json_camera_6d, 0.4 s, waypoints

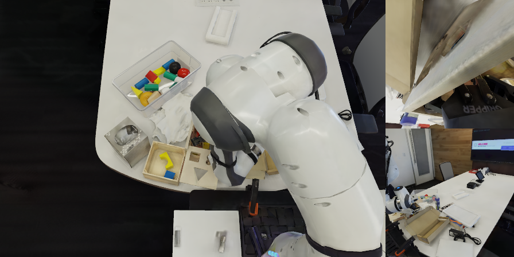R 44 34 1053, -16 14 98, -88 43 -21, 36. Camera 1008, 1 -45 -89
{"arm": {"position": [0.044, 0.034, 1.053], "rotation": [0.452, 0.891, -0.054, -0.878, 0.433, -0.206], "gripper": 0.036}}

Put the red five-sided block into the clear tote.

{"arm": {"position": [0.041, 0.033, 1.052], "rotation": [0.451, 0.892, -0.031, -0.873, 0.433, -0.222], "gripper": 0.035}}
